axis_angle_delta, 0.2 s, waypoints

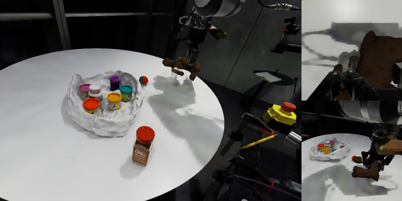R 532 -179 113, -3 -2 -100, -56 83 0, 49. Camera 278 477 366, 45 -68 -58, -77 -63 14

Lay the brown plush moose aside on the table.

position: 0.1 -0.5 -0.8; rotation: 0.59 -0.80 -0.06 1.7; gripper: 0.9
